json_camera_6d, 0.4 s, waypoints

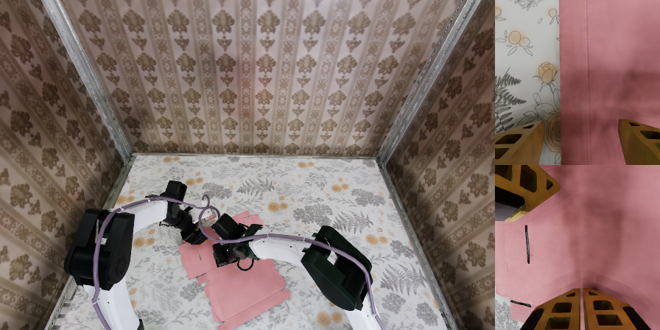R -90 307 858, -44 48 76, 84 -7 53, 0. L -163 233 915, 46 49 74, 43 60 -67, 56. Camera 856, 0 -67 -74
{"right": {"position": [-0.090, 0.307, 0.858], "rotation": [-0.308, -0.876, 0.371, 0.844, -0.071, 0.532], "gripper": 0.000}, "left": {"position": [-0.163, 0.233, 0.915], "rotation": [0.774, -0.630, -0.065, 0.435, 0.603, -0.669], "gripper": 0.056}}

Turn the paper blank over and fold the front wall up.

{"right": {"position": [-0.090, 0.307, 0.858], "rotation": [-0.308, -0.876, 0.371, 0.844, -0.071, 0.532], "gripper": 0.000}, "left": {"position": [-0.161, 0.236, 0.926], "rotation": [0.771, -0.631, -0.083, 0.433, 0.616, -0.658], "gripper": 0.056}}
